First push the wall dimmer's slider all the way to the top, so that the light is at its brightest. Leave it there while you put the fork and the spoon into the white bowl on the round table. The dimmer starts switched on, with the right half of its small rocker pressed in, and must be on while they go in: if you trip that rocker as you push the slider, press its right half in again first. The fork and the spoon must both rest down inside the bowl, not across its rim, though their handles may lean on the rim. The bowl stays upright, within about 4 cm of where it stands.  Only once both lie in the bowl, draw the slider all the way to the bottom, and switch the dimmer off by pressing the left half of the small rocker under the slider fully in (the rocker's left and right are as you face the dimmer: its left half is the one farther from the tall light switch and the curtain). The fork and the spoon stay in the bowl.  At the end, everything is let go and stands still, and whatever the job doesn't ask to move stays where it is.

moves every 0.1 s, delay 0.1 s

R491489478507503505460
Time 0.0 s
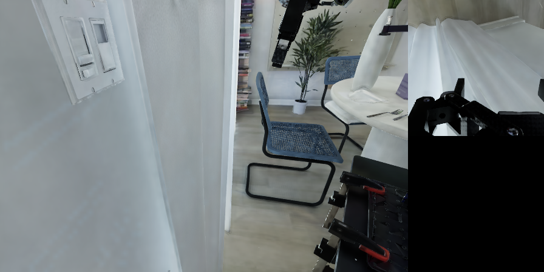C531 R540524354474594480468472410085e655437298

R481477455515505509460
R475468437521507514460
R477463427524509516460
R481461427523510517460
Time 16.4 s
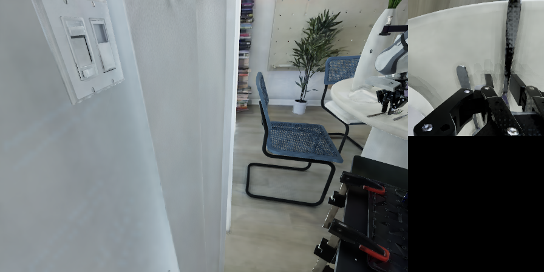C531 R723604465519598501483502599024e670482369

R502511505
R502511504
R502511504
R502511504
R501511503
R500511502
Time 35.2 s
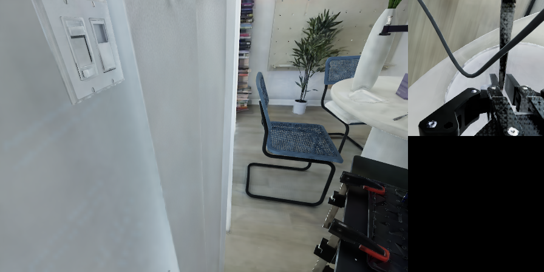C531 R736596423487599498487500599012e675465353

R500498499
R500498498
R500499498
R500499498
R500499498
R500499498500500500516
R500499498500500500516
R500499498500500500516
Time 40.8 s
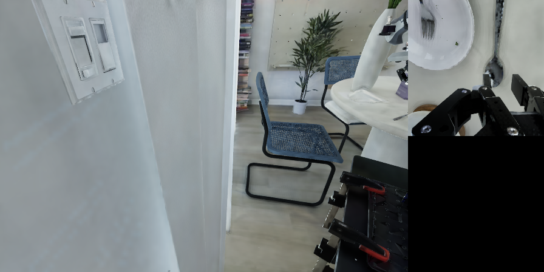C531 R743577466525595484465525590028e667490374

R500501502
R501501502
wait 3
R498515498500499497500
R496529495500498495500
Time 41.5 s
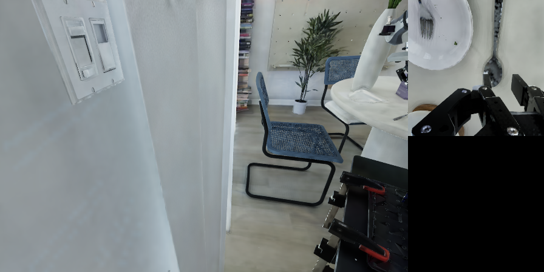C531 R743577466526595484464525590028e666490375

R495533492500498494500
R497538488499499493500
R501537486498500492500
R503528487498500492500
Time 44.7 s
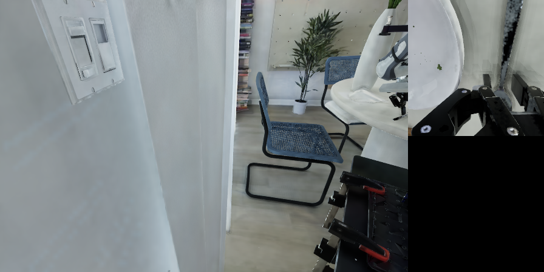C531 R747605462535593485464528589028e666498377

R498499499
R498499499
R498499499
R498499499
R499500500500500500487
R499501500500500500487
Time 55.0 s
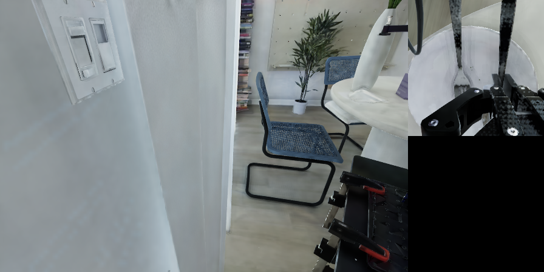C531 R738594436489599490485508599007e672475364

R494494491
R497494495
R499495497
R500496498
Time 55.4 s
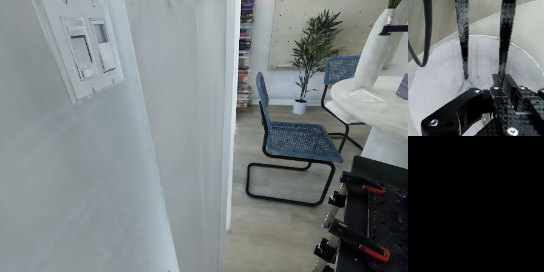C531 R736596434486599490485508599007e672475364

R502497498
R503498499
R503497499
R503495499
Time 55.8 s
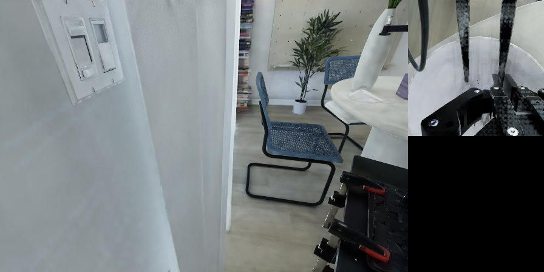C531 R736598434486598490485508599007e672476364

R503495499
R503495499
R503495499
R502495499
R501495499
R500495499
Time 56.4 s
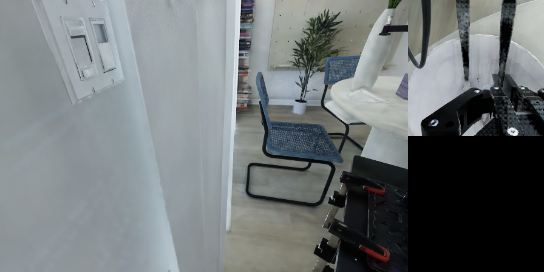C531 R737598434485599491485507599007e673476364

R500495499
R500495499
R500495499
R500495499
R500496498
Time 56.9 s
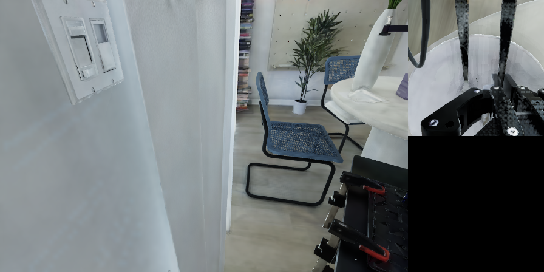C531 R737598435485599492485506599007e673475363

R500497497
R499499497
R499500498
hold
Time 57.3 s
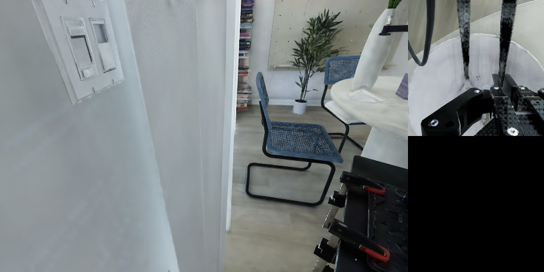C531 R737597434486599491485507599007e673475363

hold
hold
hold
R500500500499500500516
R500500500499500500516
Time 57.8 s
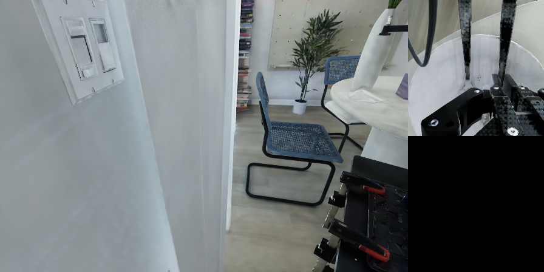C531 R737597434486599491484507599007e673475363

R500500500500500500516
R499500500500500500506
R499500500
hold
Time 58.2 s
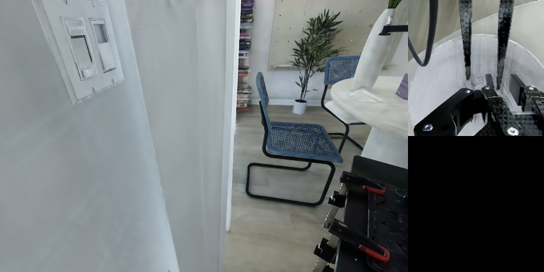C531 R737597434486599491484507598023e672474363

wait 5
R500478501
R501456501
R488437497500499497500
R476426493500497494500
R452428484501495491500
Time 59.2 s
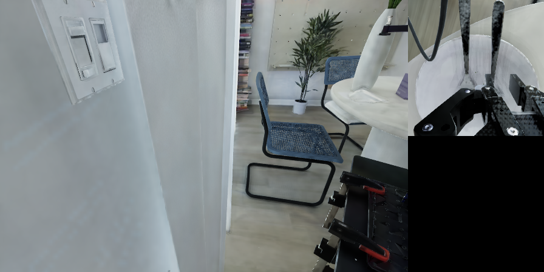C531 R736584435489599492483506598023e668467359

R432435477501493489500
R421444471502493489500
R416450467504494489500
R418454465506492489500
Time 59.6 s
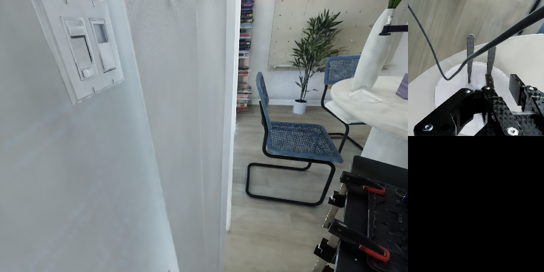C531 R715565432500600491476508597023e653450347

R421455465508489489500
R422455466511484488500
R422455468514481487500
R420454469515479487500
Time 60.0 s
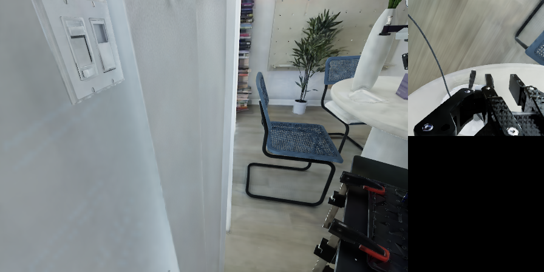C531 R691552424513599498463507593023e641437325

R419454469516479487500
R419453470515480488500
R420453471515481488500
R421452472515481489500
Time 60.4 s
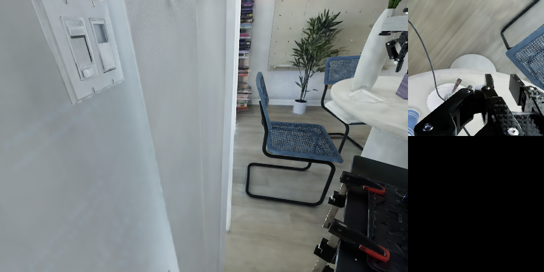C531 R666540416524596513444503583023e633435298

R422453473515481489500
R423454471514481489500
R424454469514481488500
R425455465513481487500
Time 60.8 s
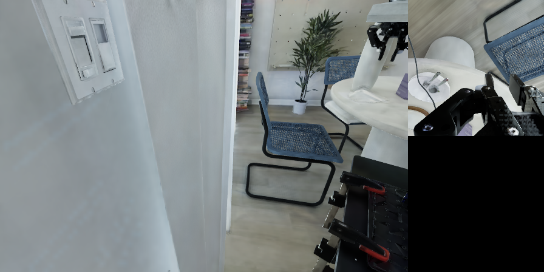C531 R643529410530591529430500571023e630439275

R426455462513481487500
R427457460513480490500
R426458458513478493500
R425461455513476497500
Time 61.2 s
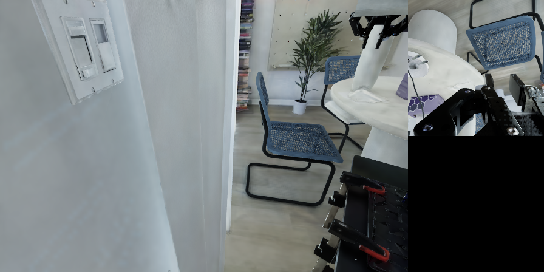C531 R617517398533581549415503552023e636452254

R423463452512475500500
R423467447511473501500
R423469444510472501500
R424472441510471501500
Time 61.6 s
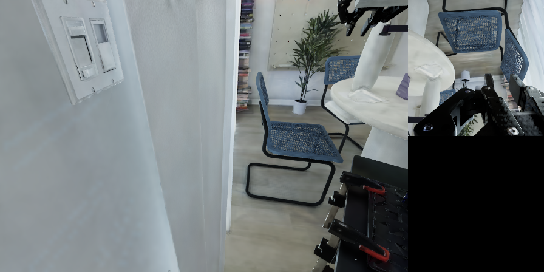C531 R594508384519572566404499529023e651464244

R425474438510470501500
R427476436510469500500e557531507
R428477434510468500500e552524513
R428479433510468500500
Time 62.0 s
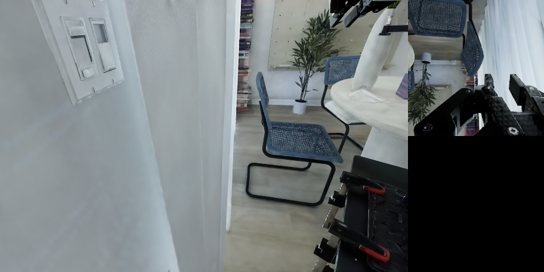C531 R573502366499563577400499500023e668474244

R427480433510467500500
R427481432508468501500
R427481430505470501500
R426481426502472500493
